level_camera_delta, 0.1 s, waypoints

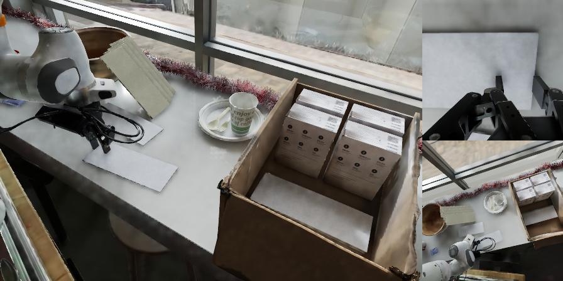R -311 589 606, 5 100 -3, -91 6 42, 40. Camera 603, 2 68 74, 100 -2 0

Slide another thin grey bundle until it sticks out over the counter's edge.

R527499477500500500500
